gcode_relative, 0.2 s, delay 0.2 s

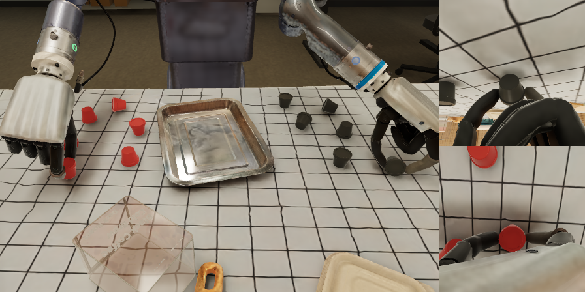R 483 -215 21, 0 13 -99, 100 4 0, 29, tips 1 96 117, -10 124 143, -23 81 103, -33 82 79, -50 83 72. L 477 328 18, 63 -27 -73, 40 92 1, 29, tips 15 93 117, 37 118 140, 35 78 87, 45 82 71, 57 85 57. Camera 863 31 362, -79 1 -62, 0 100 1

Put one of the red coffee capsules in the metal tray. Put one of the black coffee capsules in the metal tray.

T1 G91 G1 X-10.8 Y18.2 Z22.7 A0.0 B-0.1 C3.3 S10.0
T2 G91 G1 X-1.1 Y-1.2 Z6.5 A-0.1 B0.3 C-10.1 S10.5
